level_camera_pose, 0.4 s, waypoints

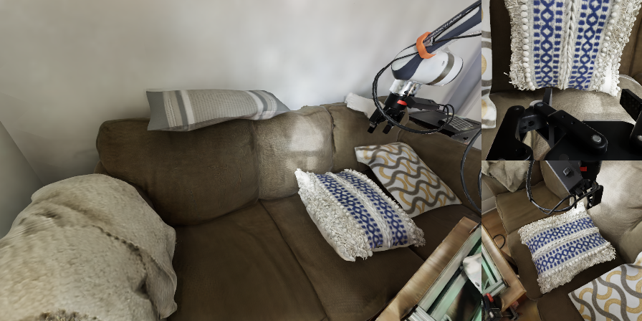R 608 355 761, -13 99 -3, -94 -14 -30, 89. Camera 937, 3 57 82, 100 -6 0
R652589440487599497406486470089

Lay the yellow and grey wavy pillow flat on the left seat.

R683606449537592514412540473089
